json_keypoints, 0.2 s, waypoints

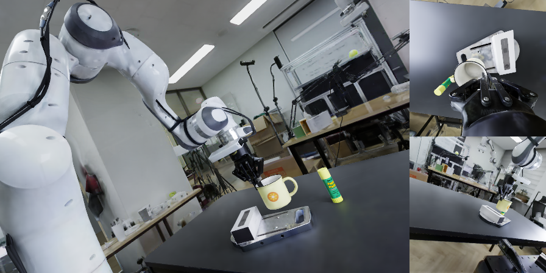R 565 -7 146, 1 -7 -100, -9 99 -7, 7. Camera -54 -478 339, 72 69 6, 64 -63 -44
{"arm": {"points": [564.3, 1.2, 266.0, 566.3, -20.5, 147.3, 564.0, 5.9, 145.4]}}

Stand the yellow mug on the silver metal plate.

{"arm": {"points": [541.3, 10.4, 222.3, 542.3, -8.4, 103.4, 541.1, 11.8, 101.9]}}
